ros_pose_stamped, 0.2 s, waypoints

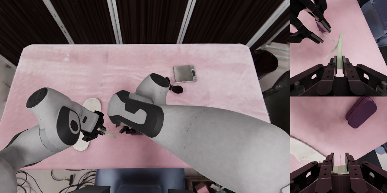R 360 84 110, -31 45 -83, -79 -61 -3, 24. L 340 163 121, -10 -33 -94, -95 31 0, 10. Camera 223 -26 854, 36 1 -93, 4 -100 0
right_pose: {position: {x: 0.3605, y: 0.0838, z: 0.1101}, orientation: {x: -0.861, y: 0.420, z: 0.251, w: 0.141}}
right_gripper: {position: 0.0235}
left_pose: {position: {x: 0.3403, y: 0.1634, z: 0.1211}, orientation: {x: 0.579, y: -0.797, z: 0.105, w: 0.140}}
left_gripper: {position: 0.0098}

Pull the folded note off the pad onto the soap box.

right_pose: {position: {x: 0.3588, y: 0.0818, z: 0.1112}, orientation: {x: -0.861, y: 0.422, z: 0.249, w: 0.137}}
right_gripper: {position: 0.0001}
left_pose: {position: {x: 0.3403, y: 0.1634, z: 0.1211}, orientation: {x: 0.578, y: -0.797, z: 0.104, w: 0.140}}
left_gripper: {position: 0.0000}
